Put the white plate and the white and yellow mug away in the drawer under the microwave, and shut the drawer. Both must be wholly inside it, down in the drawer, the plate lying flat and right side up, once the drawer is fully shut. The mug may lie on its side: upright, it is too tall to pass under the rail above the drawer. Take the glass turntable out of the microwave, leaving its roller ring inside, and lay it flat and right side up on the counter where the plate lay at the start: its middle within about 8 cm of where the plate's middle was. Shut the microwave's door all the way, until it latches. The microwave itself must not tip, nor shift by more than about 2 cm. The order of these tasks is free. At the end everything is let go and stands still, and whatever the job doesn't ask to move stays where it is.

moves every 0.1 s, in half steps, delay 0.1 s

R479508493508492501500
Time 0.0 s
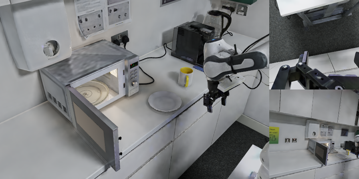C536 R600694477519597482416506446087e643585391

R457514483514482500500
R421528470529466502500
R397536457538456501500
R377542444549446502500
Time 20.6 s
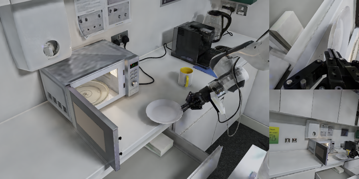C536 R559704487419556483445417490003e633586412

R486538336501426506497
R476548334499430506497
R462564340499442506497
R456576349499450504497
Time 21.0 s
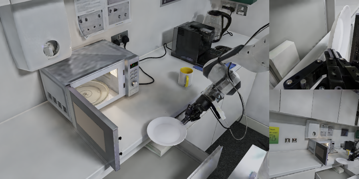C536 R556710465430556456452417471003e628587414

R448590366499464504497
R438598381499476506497
R430606398499488506497
R429614407499494504497
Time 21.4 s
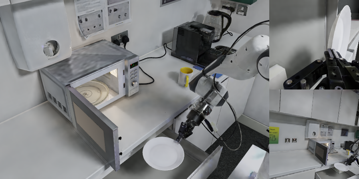C536 R548722446439556444458417463003e617590417

R430618413
R428618415501496504497
R425618419
R421618422
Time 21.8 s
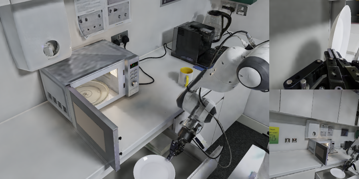C536 R537738433440555442459417463003e602597420

R426614427
R430610431501496504497
R446594447
R461578463
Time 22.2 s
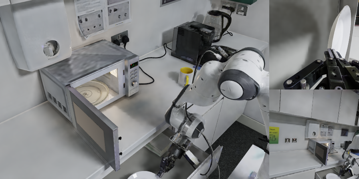C536 R526753422441555441460417462003e588606421

R475560479
R484546488
R493528491
R497514492
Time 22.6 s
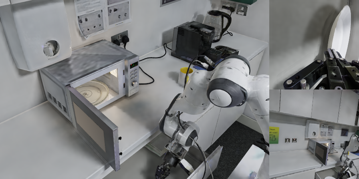C536 R522762418442555440460417462003e580614423

R499504492501502504518
R501500492501502504518
R501502490501502504517
R503502490501502504508
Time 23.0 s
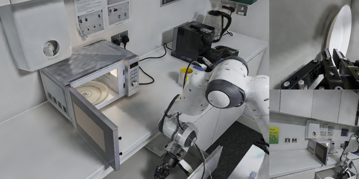C536 R521763419442555440460417461017e579615423

R507502491
R511504494
R512504498
R508502501
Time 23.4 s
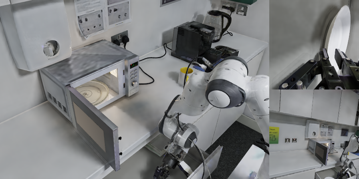C536 R521763417441554441462416462021e579615423

R504502499
hold
hold
hold
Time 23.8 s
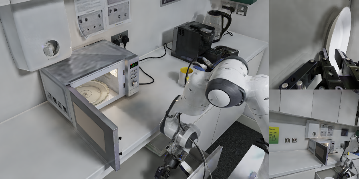C536 R522763417440554441462416462021e580615424

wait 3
R514496516
R531492532
R549462552505500495500
R567430566509500493500
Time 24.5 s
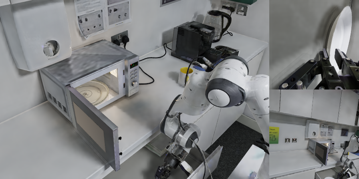C536 R522763418440555442461416462021e580615424

R579386576513500488500
R583348578514500484500
R585326579516502482500
R585316577518506481500
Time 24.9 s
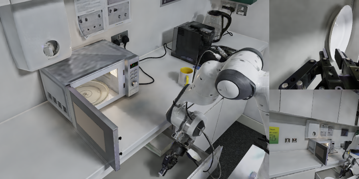C536 R533753432444563446457422455021e591605423

R586320581517510480500
R586328583515512480500
R583340592515518478500
R580350600515522476500
